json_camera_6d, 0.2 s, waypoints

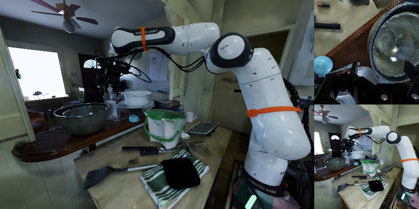R -277 -54 611, -31 92 23, -92 -24 -30, 88. Camera 325, 2 -96 -27
{"arm": {"position": [-0.277, -0.054, 0.611], "rotation": [0.225, 0.302, -0.926, -0.924, -0.236, -0.301], "gripper": 0.088}}

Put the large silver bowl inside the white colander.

{"arm": {"position": [-0.276, -0.045, 0.617], "rotation": [0.226, 0.298, -0.928, -0.928, -0.223, -0.298], "gripper": 0.070}}
